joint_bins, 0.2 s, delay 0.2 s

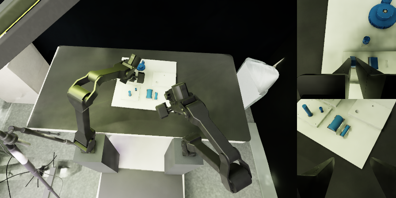R joints 26 45 35 -45 0 0, 199 -151 117, 52 26 -82, 45 -89 0, 60. L joints -30 111 71 -24 -20 -20, 411 84 42, 53 10 -84, -5 -99 -14, 5. Camera -190 -45 887, 47 0 -88, 3 -100 1

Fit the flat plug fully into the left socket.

128 128 128 128 128 128 177 130 127 128 126 133 129 0
